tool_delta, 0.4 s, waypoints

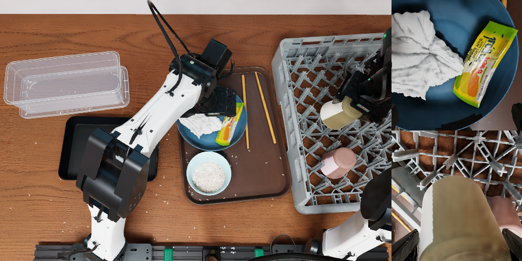R 365 721 316, -7 99 8, 82 10 -57, 64. L 41 787 337, 22 97 9, 97 -22 -6, 91. Camera 914, 0 94 34, 100 0 0

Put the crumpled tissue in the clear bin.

R503510523490497501459 L512480527557485548501
